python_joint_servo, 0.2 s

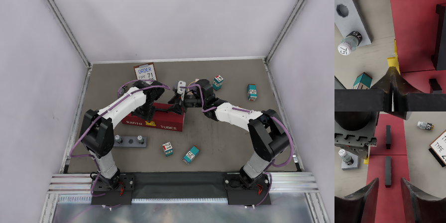R joints 34 96 57 19 -45 -17, 318 36 172, 16 96 -25, 99 -17 0, 37. L joints -33 103 84 -77 -16 -107, 273 143 111, 7 28 -96, 95 -30 -2, 0. Camera -157 10 965, 49 4 -87, 0 -100 -5
right.servo_j([0.585, 1.674, 0.988, 0.325, -0.780, -0.290])
right.gripper.move(0.037)
left.servo_j([-0.579, 1.792, 1.467, -1.340, -0.280, -1.863])
left.gripper.move(0.000)

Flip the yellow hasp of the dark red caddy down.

right.gripper.move(0.036)
left.servo_j([-0.580, 1.794, 1.401, -1.285, -0.278, -1.863])
